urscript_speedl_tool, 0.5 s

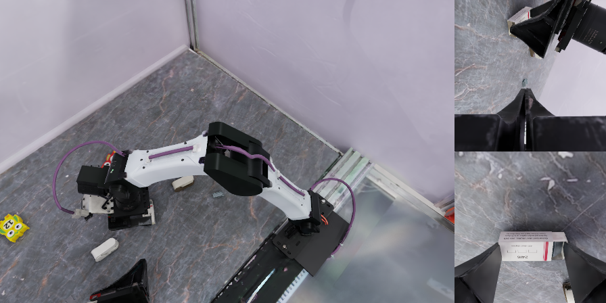R -222 783 255, -19 98 -5, -23 0 97, 68. L -192 702 103, -22 46 86, -11 -89 45, 0. Camera 805, 1 87 50, 100 -1 0

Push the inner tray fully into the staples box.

speedl(in_tool([0.000, 0.000, 0.000, 0.00, 0.00, 0.00]), a=5) # right
rq_move(70) # right
speedl(in_tool([0.000, 0.000, 0.000, 0.00, 0.00, 0.00]), a=5) # left
rq_move(255) # left
